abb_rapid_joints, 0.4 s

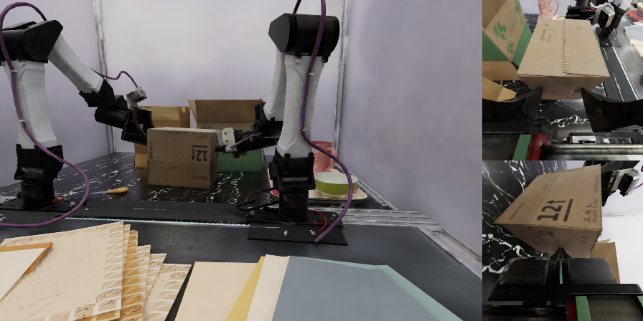R joints 17 78 19 29 -60 -105, 261 -87 113, 17 96 -25, 22 21 95, 0. L joints -4 89 53 -34 74 65, 273 130 137, 2 -97 -26, -100 -4 7, 86. Camera -557 -257 250, 97 12 -20, 12 -99 0
T_ROB_R: MoveAbsJ [17.0,78.3,19.4,28.9,-59.7,-105.4], vmax, fine, tool0;
T_ROB_R: g_MoveTo 0.0;
T_ROB_L: MoveAbsJ [-4.4,88.8,52.7,-34.4,74.0,64.8], vmax, fine, tool0;
T_ROB_L: g_MoveTo 85.7;

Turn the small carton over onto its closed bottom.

T_ROB_R: MoveAbsJ [16.2,67.8,28.5,9.2,-64.7,-88.2], vmax, fine, tool0;
T_ROB_L: MoveAbsJ [-7.4,78.2,47.9,-14.4,75.1,21.7], vmax, fine, tool0;
T_ROB_L: g_MoveTo 86.8;
